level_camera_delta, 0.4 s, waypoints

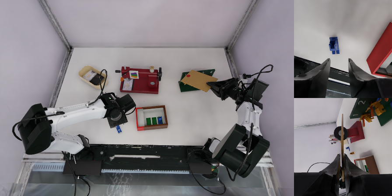R 301 664 436, -50 31 81, 23 95 -22, 3. L -157 800 292, -13 95 27, 93 2 37, 33. Camera 874, -1 88 48, 100 1 0

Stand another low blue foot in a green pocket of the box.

R500500500500500500497 L481514499501491498501
